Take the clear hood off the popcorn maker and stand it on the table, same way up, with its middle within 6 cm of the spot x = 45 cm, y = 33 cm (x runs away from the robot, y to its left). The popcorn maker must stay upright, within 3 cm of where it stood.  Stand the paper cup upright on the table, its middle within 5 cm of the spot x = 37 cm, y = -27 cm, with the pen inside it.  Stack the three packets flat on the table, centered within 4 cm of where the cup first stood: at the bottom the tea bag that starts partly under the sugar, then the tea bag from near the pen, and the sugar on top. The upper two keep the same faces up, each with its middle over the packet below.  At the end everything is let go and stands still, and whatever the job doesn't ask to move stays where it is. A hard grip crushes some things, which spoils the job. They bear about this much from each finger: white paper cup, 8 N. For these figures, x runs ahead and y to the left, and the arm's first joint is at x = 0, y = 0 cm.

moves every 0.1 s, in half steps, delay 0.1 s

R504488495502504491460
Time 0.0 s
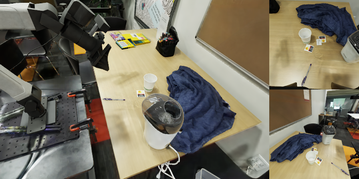C546 R475588370569567528539499408074

R506476490505506481460
R525496482506514474460
R540532474504522477481
R546590468498528493500
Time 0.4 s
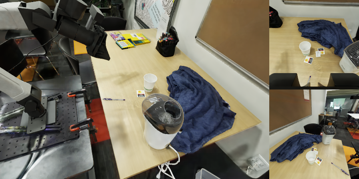C546 R481579371583547531536499407019

R547622463495530503500
R545626462492530506500
R549620458496532499500
R556610453498536490500
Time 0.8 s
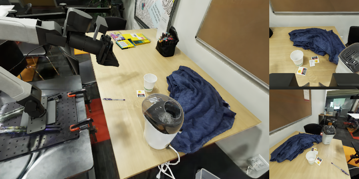C546 R493589369592534520522498402019

R530596458496530499500
R527602455496530502500
R539596454498534490500
R526590459497528497500
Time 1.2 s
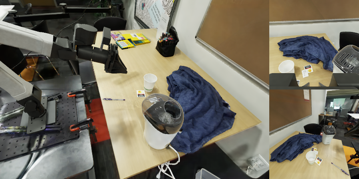C546 R501591367597520510510499401019

R524612453496530502500
R537604450499534492500
R525594455498528499500
R522614453496530505500
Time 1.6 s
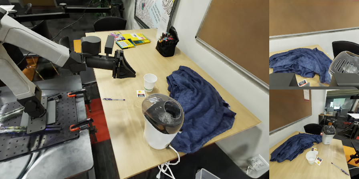C546 R510599363600507496496502400019

R529598454498530496500
R523590457498526499500
R517596455495526506500
R516574459497524500500
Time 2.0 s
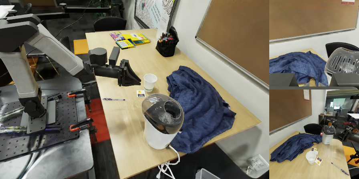C546 R516605361599499487487506401019

R518568463496522499500
R518564466494520500500
R519548469496516499500
R512536473496512502500
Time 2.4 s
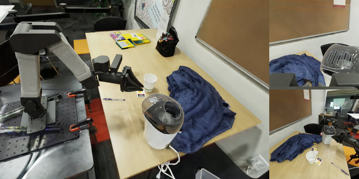C546 R519611358598493479480508402019

R508534475496512505500
R511534478496512502500
R514536478496512502500
R512544476495512503500
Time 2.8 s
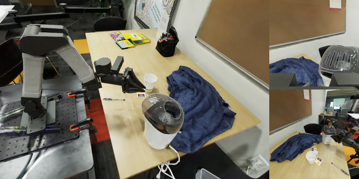C546 R521611357596490476477510403019

R509542477495512503500
R505538478495510506500
R501534480495508509500
R500530482496506507500
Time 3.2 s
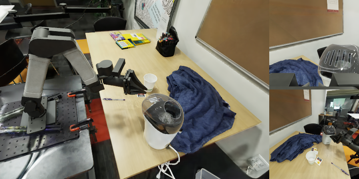C546 R523613356596488473475510404019

R500530482495506509500
R499530483495506509500
R499530483495506509500
R499530486496504507500
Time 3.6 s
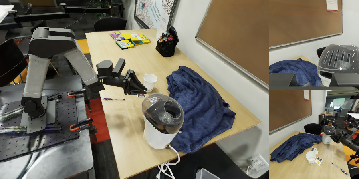C546 R523614355595489472473510404019

R499522492496502505500
R498512496
hold
hold
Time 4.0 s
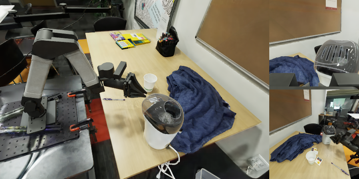C546 R523617354595491471472507404019

hold
hold
hold
hold
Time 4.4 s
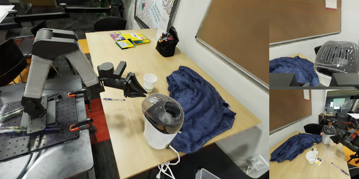C546 R523616354595490471472508404019

hold
R508502496
R518502491500500497500
R537500484499500492500
R548494483499500489500
R549488489498498490500
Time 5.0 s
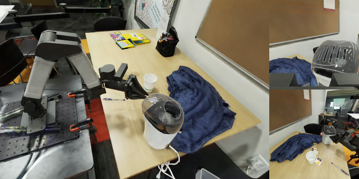C546 R526618351594488468469508405019

R542486496498496490500
R530484505499494492500
R526488503498494493500
R526488503500496494500
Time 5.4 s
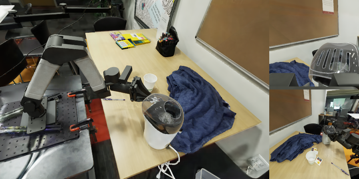C546 R531617349594484468469509405019

R527488502500496494500
R526488501498496496500
R524490502
R526492501
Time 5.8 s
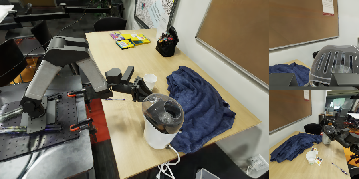C546 R534616348593482468469509405019

R523494504
R516494506
R512496508
R509496508
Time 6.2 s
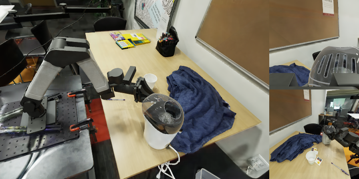C546 R535616348593482468470509405019

R509496508
R509496508
R509496505
R505496504
hold
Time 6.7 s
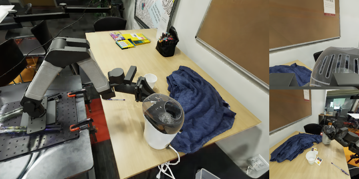C546 R536615348594482470471509405019

hold
hold
R501500498501500498481
R501500498501500498481
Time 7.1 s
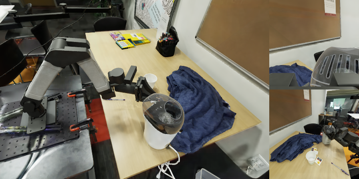C546 R536615349594482471472509404005

R500500500501500498495
R498502496
hold
hold
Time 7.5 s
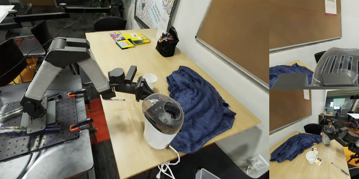C546 R537615349594482471472509404001

hold
hold
R497456497502502491499
R494412498504502485499
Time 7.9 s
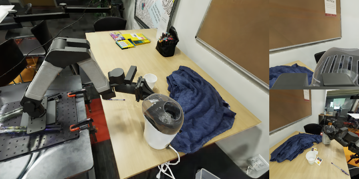C546 R537615349594481471472509404001

R493376496504502485499
R490342497504500483499
R488356498504500480499
R488356498503500481499
